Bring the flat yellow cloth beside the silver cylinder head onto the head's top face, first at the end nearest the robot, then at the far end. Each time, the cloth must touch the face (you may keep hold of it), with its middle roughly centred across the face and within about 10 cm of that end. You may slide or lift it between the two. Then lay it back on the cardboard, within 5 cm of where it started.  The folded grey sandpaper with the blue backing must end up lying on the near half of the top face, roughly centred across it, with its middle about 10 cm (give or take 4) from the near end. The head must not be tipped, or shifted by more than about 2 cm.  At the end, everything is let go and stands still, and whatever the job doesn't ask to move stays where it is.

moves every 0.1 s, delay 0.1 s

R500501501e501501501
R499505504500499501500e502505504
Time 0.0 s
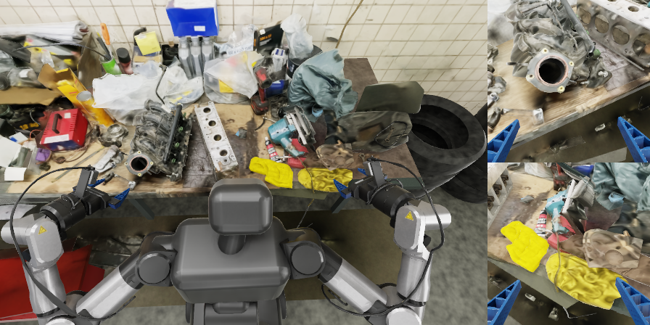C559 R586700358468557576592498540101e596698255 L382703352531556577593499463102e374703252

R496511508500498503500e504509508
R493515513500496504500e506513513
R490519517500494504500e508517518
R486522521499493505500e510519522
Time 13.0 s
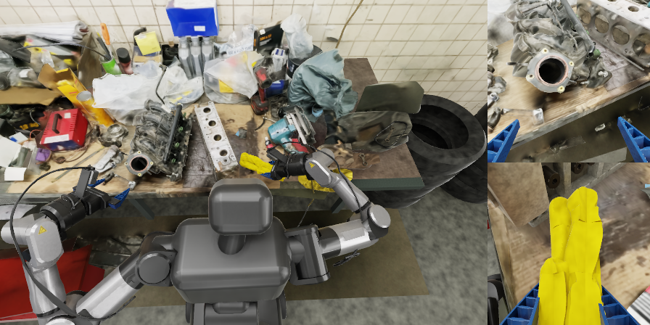C559 R517750393432568528539501592048e600712319 L382703352531556577593499463102e374703252

R504435501503514500490
R503431501503515500490
R484436501503514500490
R467444503503514501490
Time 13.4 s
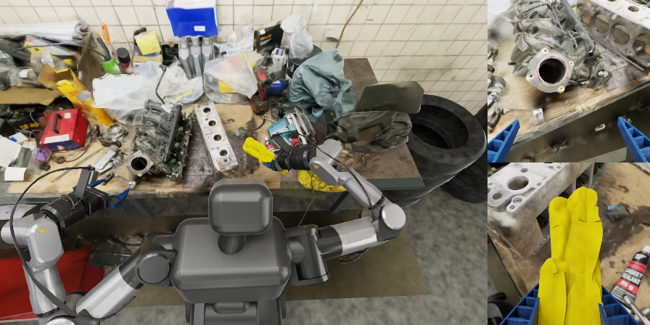C559 R517724393440567544560502580048e602696320 L382703352531556577593499463102e374703252

R446464503504508500490
R433481504504503500490
R425494502502501500490
R425498503502502500490
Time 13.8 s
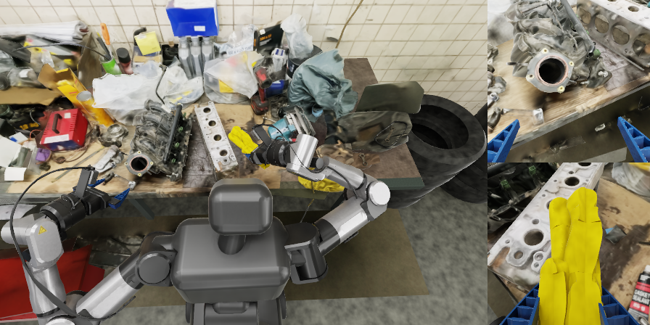C559 R501712394446565553571501571048e594691336 L382703352531556577593499463102e374703252

R437509502
R450518501501500500490e462497527
R474522500e482498511
R490520499
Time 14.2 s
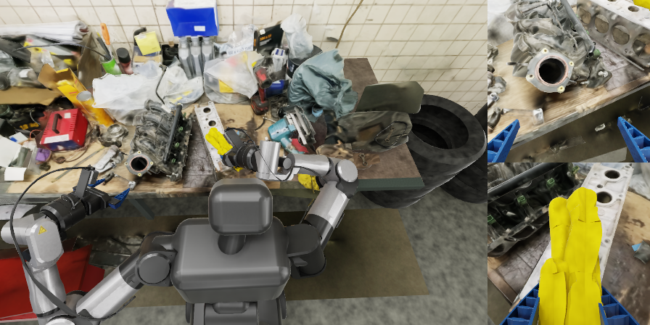C559 R475717394448564556573500568048e573692354 L382703352531556577593499463102e374703252

R498516500
R498514499
R498508499
R499504499
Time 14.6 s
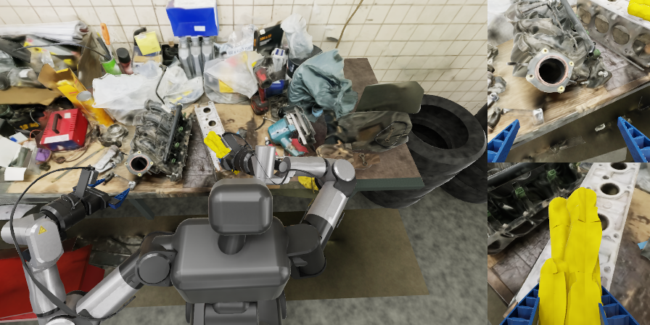C559 R474722394448564556573500568048e572693354 L382703352531556577593499463102e374703252

R499502499
R499502499
R499502499
R499502499
R499502499
R499502499
R499502499
R500502499
hold
R499490502
R498479505
R491473529501503501490
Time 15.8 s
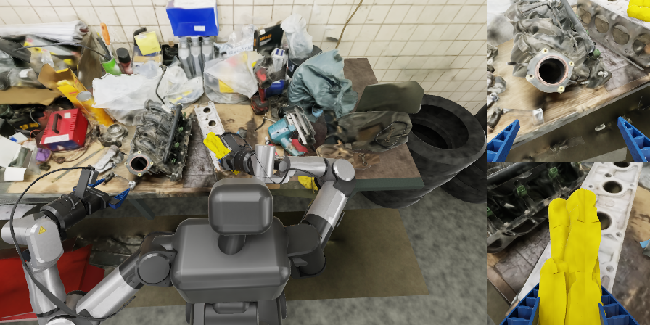C559 R474721394448565555573500569048e571693355 L382703352531556577593499463102e374703252

R485474549502506501490
R482485561502508501490
R479492566502508501490
R479498568501508501490
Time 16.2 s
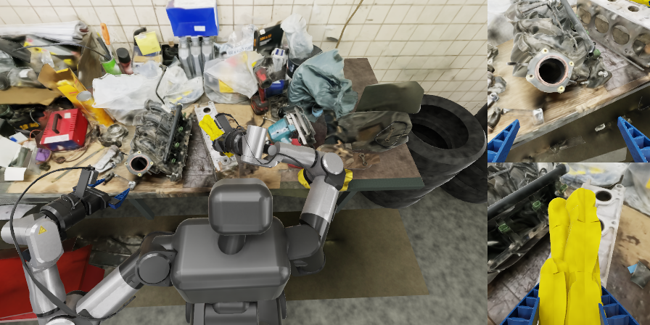C559 R467714413452564560578500563048e560689359 L382703352531556577593499463102e374703252

R479497568501508501490
R480497568501508501490
R480497567501508501490
R483504558501508500490
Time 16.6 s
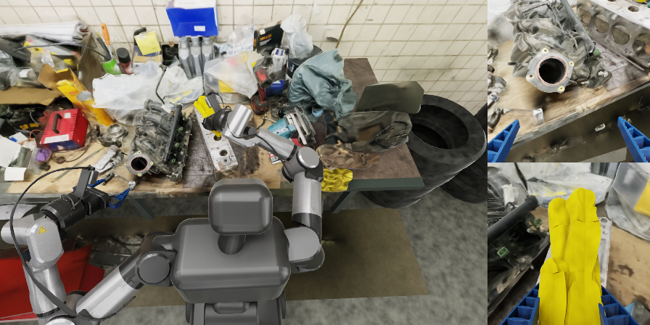C559 R458714437457563565583500556048e543688363 L382703352531556577593499463102e374703252

R485510548501507500490
R491514527500504500490
R497515510
R500512503
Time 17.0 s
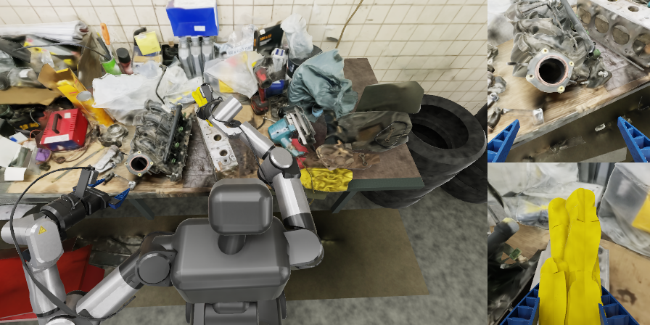C559 R452719456462562569587500549048e520686360 L382703352531556577593499463102e374703252

R501512501
R501506501
R501504500
R502503500
